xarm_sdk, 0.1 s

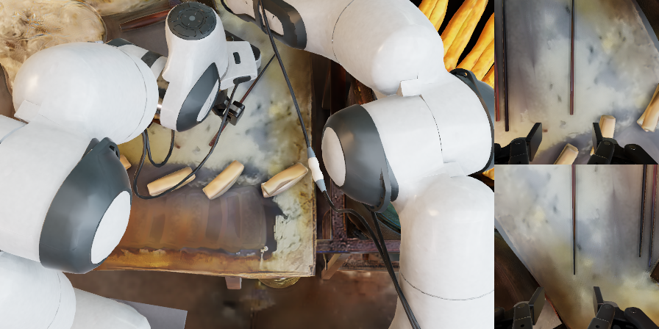R 656 42 137, -3 1 -100, 41 91 0, 60. L 448 136 135, 5 -3 -100, -40 -92 0, 61. Camera -21 -5 1228, 32 5 -95, 15 -99 0
right.set_servo_cartesian([656.0, 42.2, 137.1, -179.7, -1.6, 155.9])
right.set_gripper_position(565)
left.set_servo_cartesian([447.7, 136.3, 135.0, 179.8, -3.3, -23.4])
left.set_gripper_position(574)

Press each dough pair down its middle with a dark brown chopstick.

right.set_servo_cartesian([657.3, 42.8, 138.5, -179.7, -1.5, 156.0])
right.set_gripper_position(571)
left.set_servo_cartesian([448.9, 135.7, 135.3, 179.8, -3.3, -23.5])
left.set_gripper_position(573)
